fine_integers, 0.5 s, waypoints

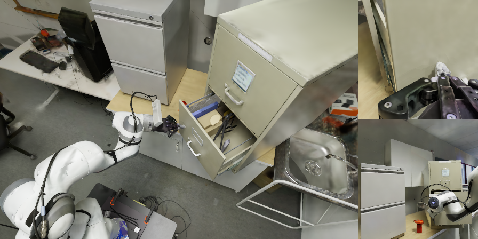R 578 -148 280, 49 -78 -38, -85 -53 2, 0. Camera 109 -350 1113, 51 24 -83, 42 -91 0
57751,-14757,27957,19622,-10678,13024,0

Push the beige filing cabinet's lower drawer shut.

66033,-20269,27949,19476,-10866,13191,24
